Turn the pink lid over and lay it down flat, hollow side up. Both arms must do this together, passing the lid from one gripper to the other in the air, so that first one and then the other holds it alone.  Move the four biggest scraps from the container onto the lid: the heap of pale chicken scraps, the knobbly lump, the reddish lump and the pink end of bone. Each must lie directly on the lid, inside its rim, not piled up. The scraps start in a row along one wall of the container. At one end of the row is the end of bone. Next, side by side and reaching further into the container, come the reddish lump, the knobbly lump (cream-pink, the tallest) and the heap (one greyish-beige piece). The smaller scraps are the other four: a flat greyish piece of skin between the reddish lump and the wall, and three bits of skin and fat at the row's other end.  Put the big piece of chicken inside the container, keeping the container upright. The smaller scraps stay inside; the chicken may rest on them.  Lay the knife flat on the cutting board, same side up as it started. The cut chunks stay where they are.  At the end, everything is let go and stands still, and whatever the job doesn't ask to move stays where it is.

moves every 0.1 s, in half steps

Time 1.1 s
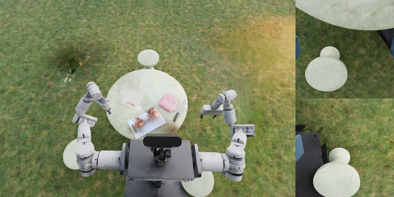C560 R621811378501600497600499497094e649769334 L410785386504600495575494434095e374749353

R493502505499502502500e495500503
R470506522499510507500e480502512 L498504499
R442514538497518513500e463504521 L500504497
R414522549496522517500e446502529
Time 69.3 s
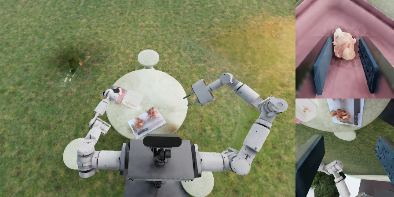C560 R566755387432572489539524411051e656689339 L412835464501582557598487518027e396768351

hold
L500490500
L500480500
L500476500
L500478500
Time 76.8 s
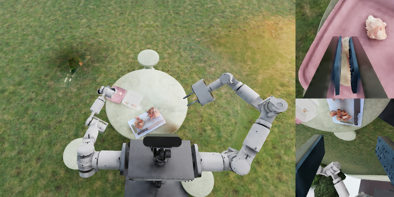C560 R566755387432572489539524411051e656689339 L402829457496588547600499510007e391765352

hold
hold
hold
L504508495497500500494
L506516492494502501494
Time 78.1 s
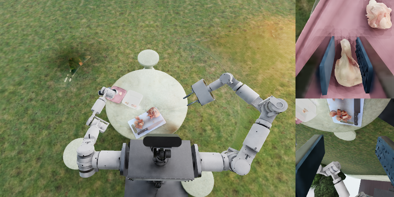C560 R566755387432572489539524411051e656689339 L403835455497590543600499509021e393765353

hold
hold
L500490500
L500480500
L498478499
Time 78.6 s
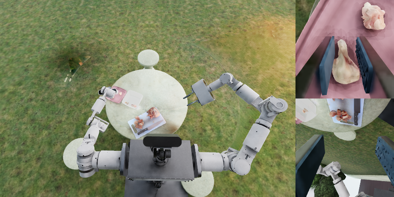C560 R566755387432572489539524411051e656689339 L404832455497590543600499508021e393764353

L500476500
L500474500500500500512
L500474500500500500512
L497486500500500500505
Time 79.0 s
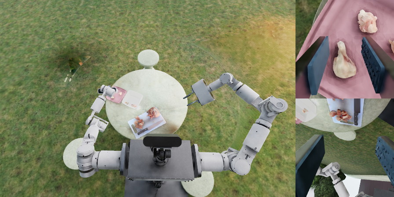C560 R566755387432572489539524411051e656689339 L404827455497590543600499508033e392763353

L499496502
hold
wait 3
L507500498500498497500e501502498
L522496492498492493500e506500502
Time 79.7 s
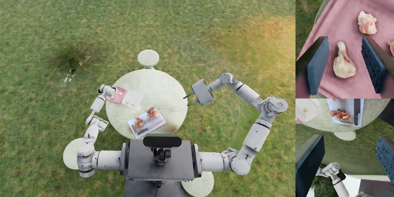C560 R566755387432572489539524411051e656689339 L405827454498590543599497511033e392762354

L541492487496484489500e515496507
L555486483493478487500e521492512
L567482477490474484500e527488514
L577478472489470481500e529486515
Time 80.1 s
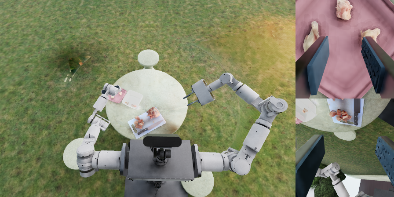C560 R566755387432572489539524411051e656689339 L417824450501593537595487530033e396761356

L578476470488468483500e530486514
L572476468488470486500e530486514
L566476468490474487500e527488511
L554480471490476490500e524490509
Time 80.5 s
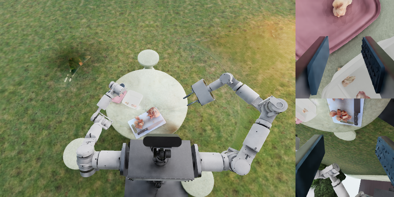C560 R566755387432572489539524411051e656689339 L431819443503595530583481552033e402758358

L539484477492482494500e519492508
L526490487495490496500e512496504
L508496496e503500500
hold
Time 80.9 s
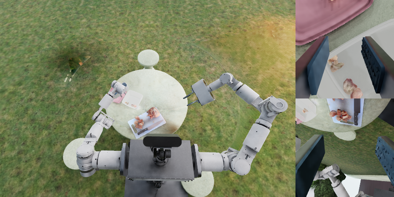C560 R566755387432572489539524411051e656689339 L436817441504596528579480558033e405757359

hold
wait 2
L505504497e501504498
L517512491498492496500e507506498
L532520482495482493500e517506498
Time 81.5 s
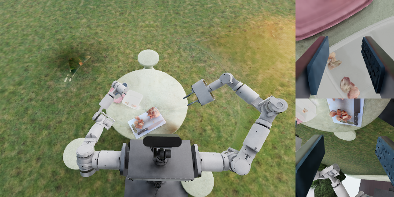C560 R566755387432572489539524411051e656689339 L438818440504596527576479562033e406758359

L545526472491478493500e526506500
L553532466488474493500e531506499
L558534462488468493500e535508498
L562532460489468494500e534510496
